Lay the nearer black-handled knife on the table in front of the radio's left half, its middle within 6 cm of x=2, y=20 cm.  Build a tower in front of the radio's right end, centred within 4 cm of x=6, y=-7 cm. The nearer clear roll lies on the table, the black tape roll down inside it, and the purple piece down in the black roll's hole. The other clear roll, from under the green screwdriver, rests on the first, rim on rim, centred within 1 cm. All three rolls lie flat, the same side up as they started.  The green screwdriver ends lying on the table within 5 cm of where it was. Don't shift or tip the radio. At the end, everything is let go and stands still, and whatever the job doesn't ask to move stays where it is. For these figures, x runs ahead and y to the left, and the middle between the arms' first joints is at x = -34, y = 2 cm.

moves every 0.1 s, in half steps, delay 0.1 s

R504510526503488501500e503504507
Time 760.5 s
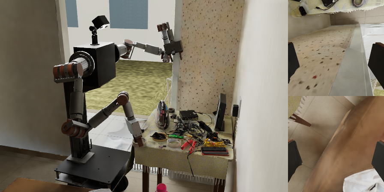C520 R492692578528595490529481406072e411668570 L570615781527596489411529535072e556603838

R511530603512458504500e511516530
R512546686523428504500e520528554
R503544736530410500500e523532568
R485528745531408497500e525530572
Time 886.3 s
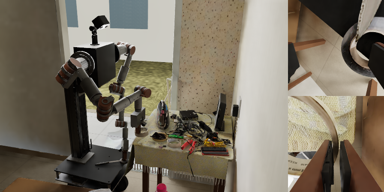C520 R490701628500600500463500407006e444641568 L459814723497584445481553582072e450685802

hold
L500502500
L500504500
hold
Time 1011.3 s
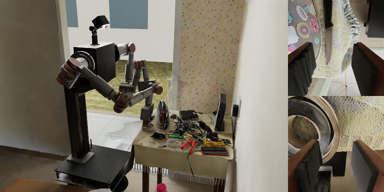C520 R502706665488599502465497407030e463645604 L511684736513598485408518534036e476678780

R499448485498500484500
R500488496
R501500497
hold
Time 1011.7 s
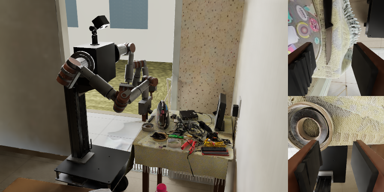C520 R501695662500600500464500407030e463641598 L511684736513598485408518534036e476678780

hold
R519506476501506502500e498498488
R562520410501518502500e488492456
R599534331501530502500e476486424
R603538278498538501500e468480409
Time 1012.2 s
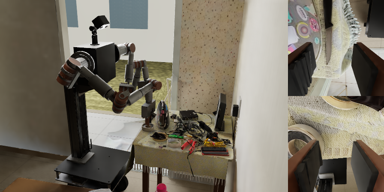C520 R510698649499600501456500410030e461640592 L511684736513598485408518534036e476678780

R579530278497536499500e467478418
R544514345499524498500e475484445
R512504436500510500500e490492478
R500502489
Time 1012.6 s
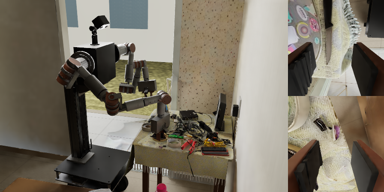C520 R525703610500600500438500422030e456637577 L511684736513598485408518534036e476678780

hold
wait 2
R500506500500498500493
R501512502500498500493
R499514503
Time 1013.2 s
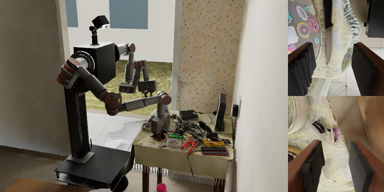C520 R525704610500600501438501421024e455637577 L511684736513598485408518534036e476678780

R499512503
R498510501
R498510501500498500500
R498510501
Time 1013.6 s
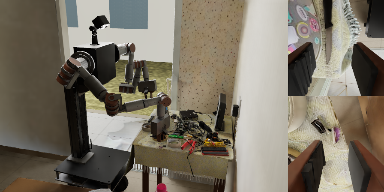C520 R525706611500600501439501421023e455638578 L511684736513598485408518534036e476678780

R498508501
R499508503
R501508502
R500506500500498500500
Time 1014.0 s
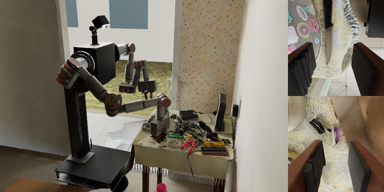C520 R525708611500600501439501421023e455639578 L511684736513598485408518534036e476678780

R498504501
R498506501
R500506500
R500504500
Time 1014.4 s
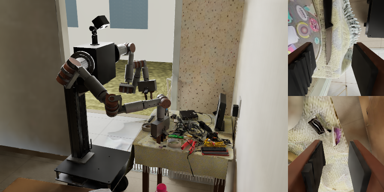C520 R525709611500600501440501420023e455639578 L511684736513598485408518534036e476678780

R500504500
R498506501
R498506501
R500506500500498500500
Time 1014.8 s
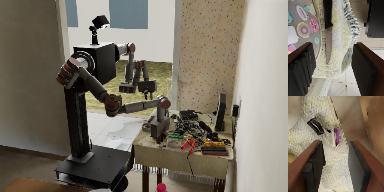C520 R525710611500600501440501420023e454639578 L511684736513598485408518534036e476678780

R501504502
R498504501
R498504501
R500504500
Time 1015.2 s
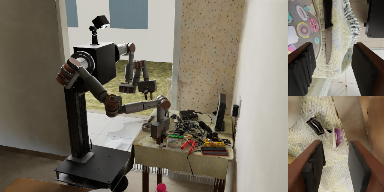C520 R524711612500600501441501420023e454640579 L511684736513598485408518534036e476678780

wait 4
R498502501
R498504501
R498506501
R497504499
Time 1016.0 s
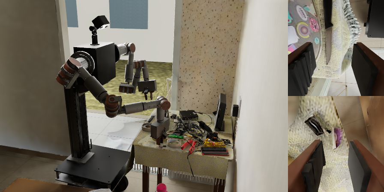C520 R524712612500600501441501420023e454640579 L511684736513598485408518534036e476678780

R497504499
R500504500
R498504501
R498504501
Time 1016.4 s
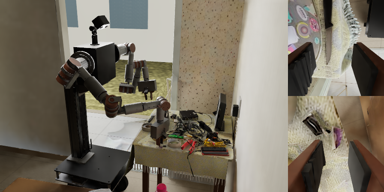C520 R524713612500600501441501420023e454641579 L511684736513598485408518534036e476678780

R498506501
R497506499
R497504499498498501500
R498504501
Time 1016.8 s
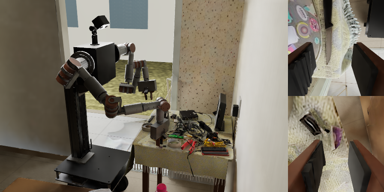C520 R524714612500600500441500419023e454641579 L511684736513598485408518534036e476678780

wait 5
R500502500
R500504500
hold
R500504500
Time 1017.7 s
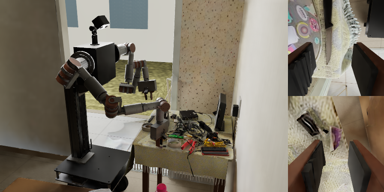C520 R523714612500600500441500419023e454641579 L511684736513598485408518534036e476678780

hold
R500502500
R500504500
R500504500
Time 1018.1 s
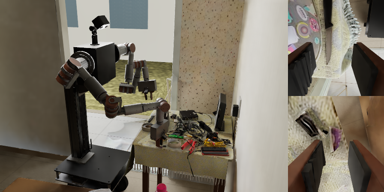C520 R524715612500600500441500419023e454641579 L511684736513598485408518534036e476678780

hold
R500504500
hold
R500502500
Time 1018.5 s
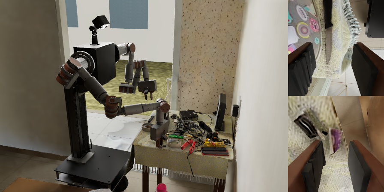C520 R524716612500600500441500419023e453642579 L511684736513598485408518534036e476678780

R500502500
R500504500
hold
R500504500
hold
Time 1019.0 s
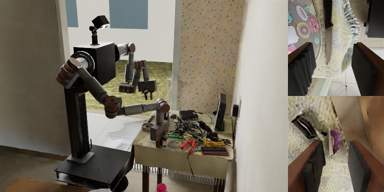C520 R524716612500600500441500419023e453642579 L511684736513598485408518534036e476678780

R501502502
R501504502
hold
hold
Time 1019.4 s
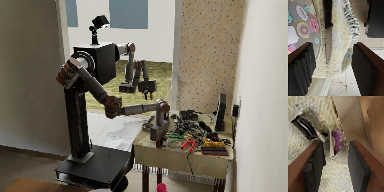C520 R524717612500600500441500419023e453642579 L511684736513598485408518534036e476678780

hold
R500498500
R500496500
hold
R500492500
R500484500
R500482500
R500482500
R500490500
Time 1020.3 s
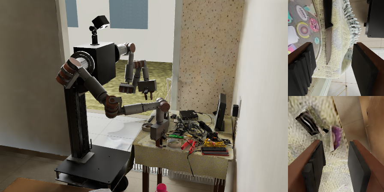C520 R523714612500600500442500419023e454641579 L511684736513598485408518534036e476678780

hold
hold
hold
R508498493502500499482
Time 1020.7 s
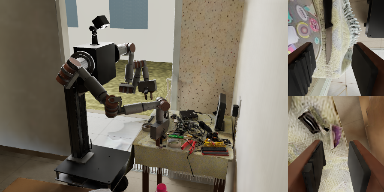C520 R523714612500600500442500419023e454641579 L511684736513598485408518534036e476678780

R515500488502500499482
R514500486
R511498489
R511500489
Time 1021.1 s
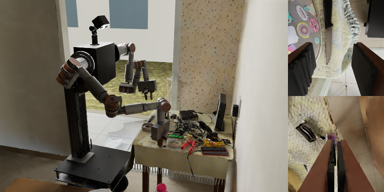C520 R525714609499600500442500419002e454640579 L511684736513598485408518534036e476678780

R511500489
R510500492
R508500493
R508500493
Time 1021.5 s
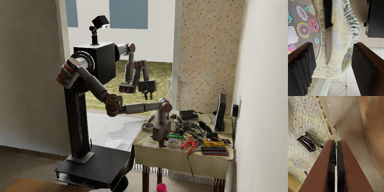C520 R527714607499600500442500419001e455639579 L511684736513598485408518534036e476678780

R509500495
R505500496
R503500497
R505502496
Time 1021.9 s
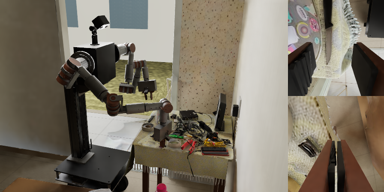C520 R528714606499600500442500419001e456639580 L511684736513598485408518534036e476678780

R505502496
R503502497
R503502497
R503502497
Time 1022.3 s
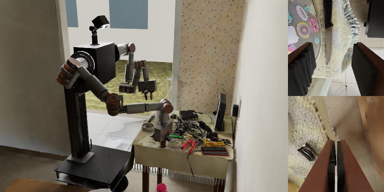C520 R529714605499600500442500419001e456638580 L511684736513598485408518534036e476678780

R503502497
R503502497
R503502497
R502504499
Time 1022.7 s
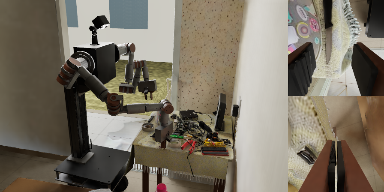C520 R530714605499600500442500419001e457638581 L511684736513598485408518534036e476678780

R500504500
R500504500
R500506500
R500506500
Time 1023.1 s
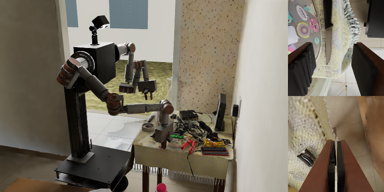C520 R530715605500600500442500419001e457638581 L511684736513598485408518534036e476678780

R499504498
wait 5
R501502502
R501506502
R500506500
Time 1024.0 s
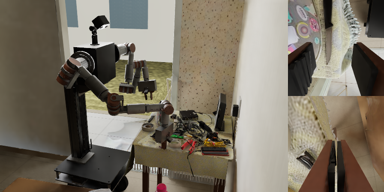C520 R531716605500600500442500419001e457639581 L511684736513598485408518534036e476678780

R498502501
R497502503
R497502503
R497502503
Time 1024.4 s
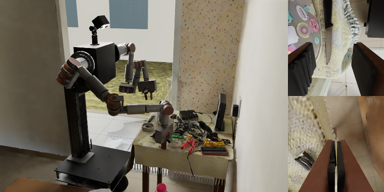C520 R530716605500600500442500419001e457639581 L511684736513598485408518534036e476678780

hold
R498500501
R496500501
R497500503
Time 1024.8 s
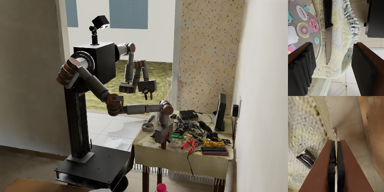C520 R530716606500600501442501419001e457639581 L511684736513598485408518534036e476678780

R497500503
R496500501
R496500501
R497502503
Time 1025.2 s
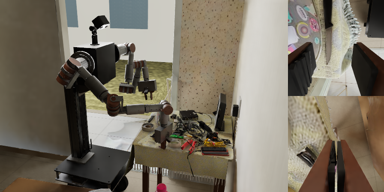C520 R530716606501600501442501419001e456640581 L511684736513598485408518534036e476678780

R495502504
R494500502
R496500501
R497500503
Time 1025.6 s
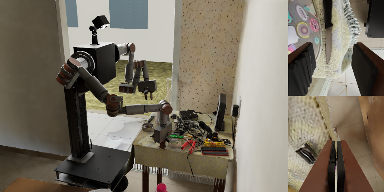C520 R529716607501600501442501419001e455640580 L511684736513598485408518534036e476678780

R497500503
R497500503
R497500503
R496500501
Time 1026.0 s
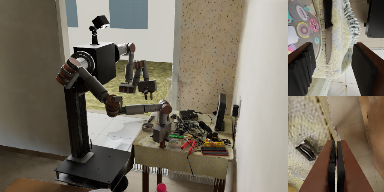C520 R528716607501600501442501419001e455640580 L511684736513598485408518534036e476678780

R496502501
R497502503
R497500503
R496500501
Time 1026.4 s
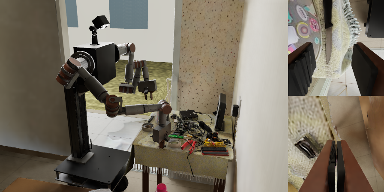C520 R527716608501600501442501419001e455641580 L511684736513598485408518534036e476678780

R496500501
R497500503
R497500503
R496500501
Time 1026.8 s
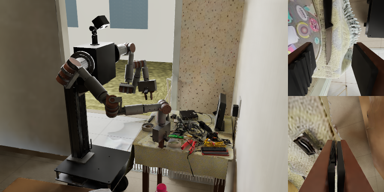C520 R527716608501600501442501419001e454641579 L511684736513598485408518534036e476678780

R496502501
R497502503
hold
hold
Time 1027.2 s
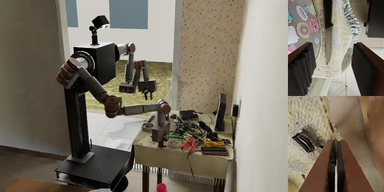C520 R526716609501600501442501419001e454641579 L511684736513598485408518534036e476678780

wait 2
R498500501
R497500503
R495500504
R496500501
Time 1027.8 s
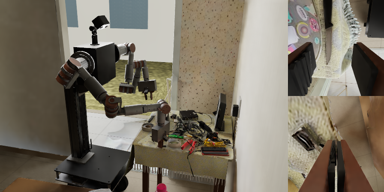C520 R525716609501600501442501419001e454641579 L511684736513598485408518534036e476678780

R496500501
R497500503
R497500503
R497500503
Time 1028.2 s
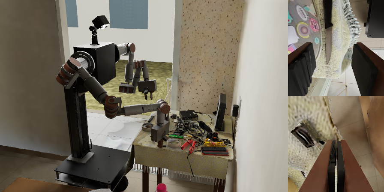C520 R525716610501600501442501419001e453642579 L511684736513598485408518534036e476678780

R496500501
R496500501
R495500504
R497500503
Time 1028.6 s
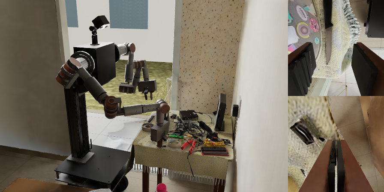C520 R524716610501600501442501419001e453642578 L511684736513598485408518534036e476678780

hold
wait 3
R500494500
R500486500
R502484499
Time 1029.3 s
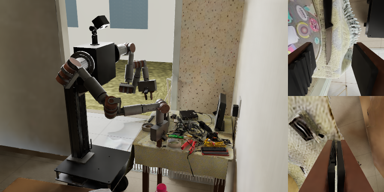C520 R523716610501600501442501419001e453642578 L511684736513598485408518534036e476678780

R502484499
R502490499
hold
hold
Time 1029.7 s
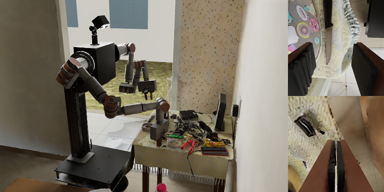C520 R523714610500600501442501419001e453641578 L511684736513598485408518534036e476678780

hold
R499498503500498500524
R495498504500498500524
R496496506500498500506
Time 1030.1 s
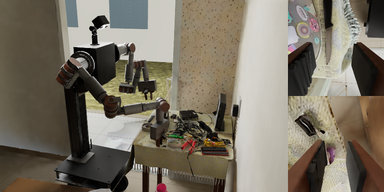C520 R523713611500600501442501418022e453641578 L511684736513598485408518534036e476678780

R498496505498496501500
R499498503
R499498503500498500500
R497498503500496500500
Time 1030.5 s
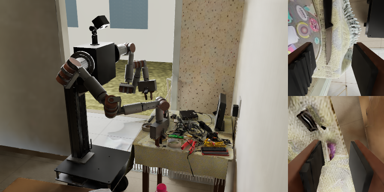C520 R522713611500600500443500418025e453641578 L511684736513598485408518534036e476678780

R497498503
R497498503
R497498503500498500500
R500498504500496500500
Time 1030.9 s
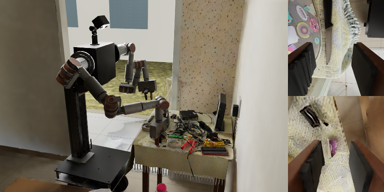C520 R522712612500600500445500416025e453641578 L511684736513598485408518534036e476678780

R500498504
R497498503500498500500
R497498503500496500500
R499498503
